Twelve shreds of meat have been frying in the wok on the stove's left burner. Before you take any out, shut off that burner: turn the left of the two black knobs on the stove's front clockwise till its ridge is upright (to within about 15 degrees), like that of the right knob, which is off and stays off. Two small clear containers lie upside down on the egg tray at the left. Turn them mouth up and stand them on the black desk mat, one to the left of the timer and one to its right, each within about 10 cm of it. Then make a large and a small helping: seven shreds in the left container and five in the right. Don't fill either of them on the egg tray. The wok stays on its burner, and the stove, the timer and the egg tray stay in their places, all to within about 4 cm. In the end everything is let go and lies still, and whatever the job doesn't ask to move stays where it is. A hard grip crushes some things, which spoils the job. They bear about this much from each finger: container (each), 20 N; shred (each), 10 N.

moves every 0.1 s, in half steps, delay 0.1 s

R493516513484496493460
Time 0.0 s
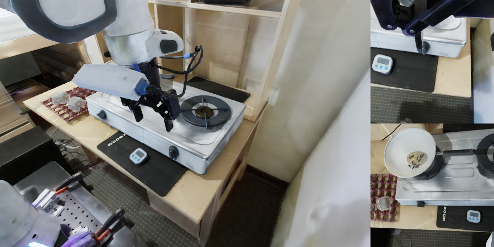C540 R483577337509600499413508549088e377488273

R486530525469490486460
R477546539455486477460
R476554549448484470460
R476558555448482467468
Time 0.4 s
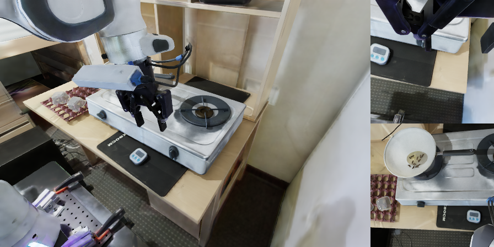C540 R480581340515598486412520542063e378487277

R477558556449480466477
R476556561451480464486
R476554566454478464500
R471552571456476462500
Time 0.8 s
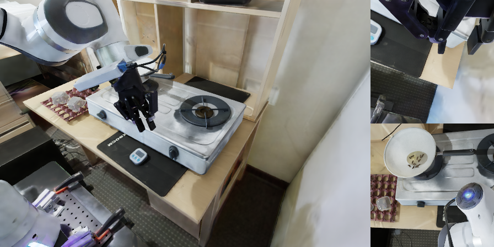C540 R474589348534587464413544524035e381484287

R469550573458474460500
R463548579463470457500
R460544587468468456500
R454540596475464455500
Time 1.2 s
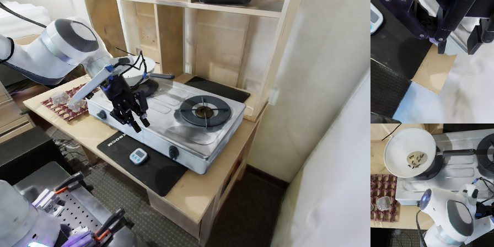C540 R469597358553573456420560503035e386483298

R451536604483462455500
R439538609492458458500
R427540611499454459500
R412542607503452463500
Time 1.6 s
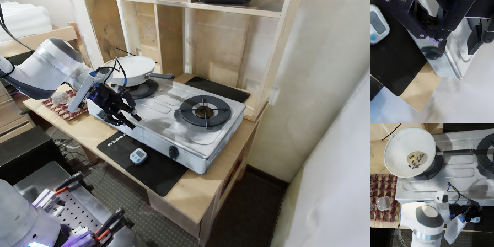C540 R459605373577553465438576479035e392484313

R400544604507452468500
R391546597513452473500
R386546593517452477500
R382546589518452482500
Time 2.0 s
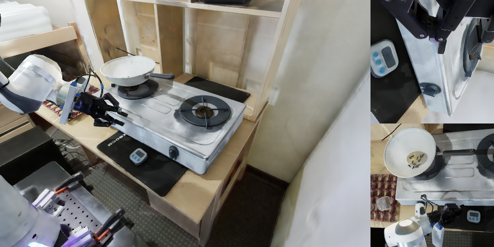C540 R443612387590542489456584468035e394487324

R378546584520452486500
R374548580521454487500
R372548579524454490500
R372548573524456493500
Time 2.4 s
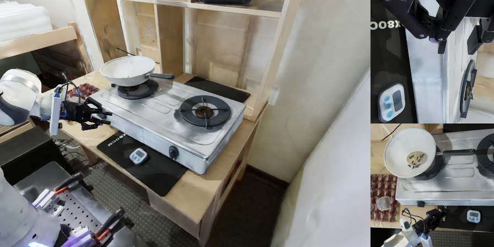C540 R424620398591537516470589466035e392491334

R374548569524456496500
R385544563521462496500
R394540557520464497500
R408534552518470499500
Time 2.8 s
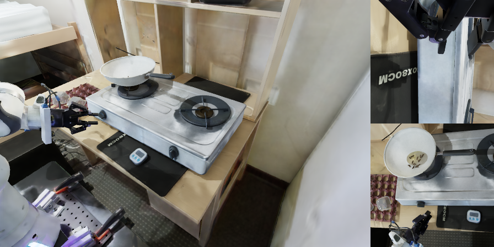C540 R405627407585534540478592469035e389497344

R419530546517474497500
R435522539516480499500
R446518534514482497500
R463512528511488497500
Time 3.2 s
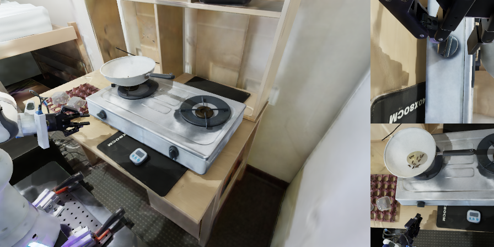C540 R393631412578532553481594472035e386502350

R474506523511490497500
R487502518508494497500
R494498514508496497500
R499494513507498496500
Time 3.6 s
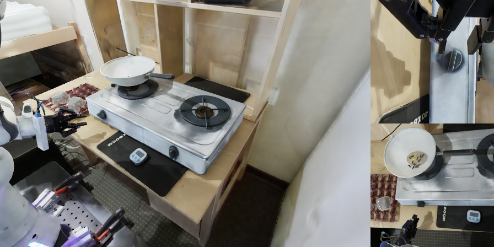C540 R389633414576531557482595473035e385505353

R500494511507498496500
R500494511506498497500
R500494511506498497500
R500496508
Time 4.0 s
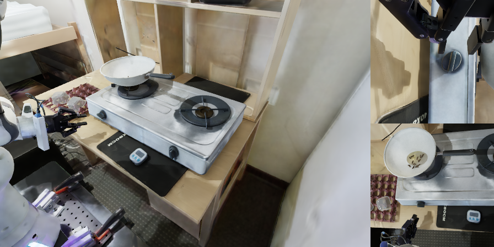C540 R389633415576530558483595474035e385505353

R500498506
hold
hold
hold
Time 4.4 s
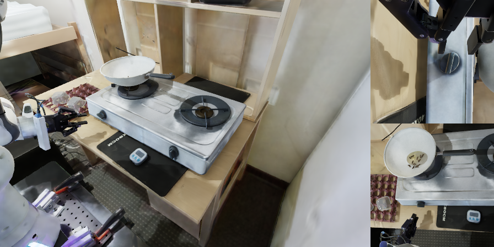C540 R389633416576528559484596476035e384506354

R515508513500502500492
R530516524500502500492
R528516520500502500494
R531522523
